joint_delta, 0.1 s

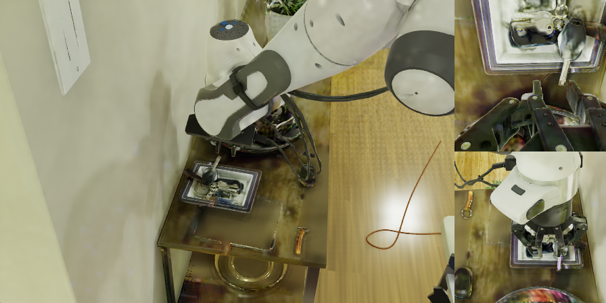R joints -5 50 -30 -95 20 149 54, 604 -399 88, 5 -24 -97, 99 -7 7, 33. Camera 448 501 803, 13 -77 -62, -99 -17 0

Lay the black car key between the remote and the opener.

R485542503569506466524499
